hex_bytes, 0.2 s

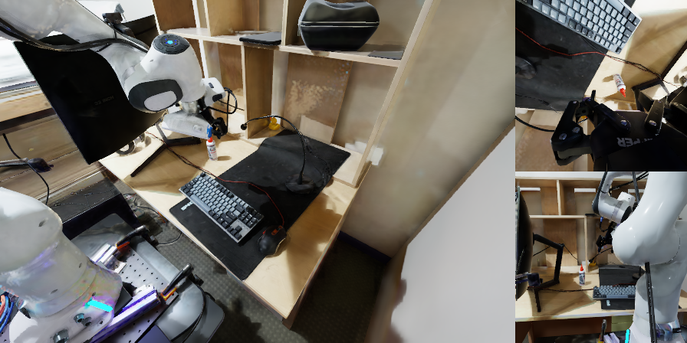R -182 376 649, -1 89 46, -96 -14 26, 88. Camera 626, -1 65 76, 100 1 0

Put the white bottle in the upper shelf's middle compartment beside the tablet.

7BC8098A279476D77C00A
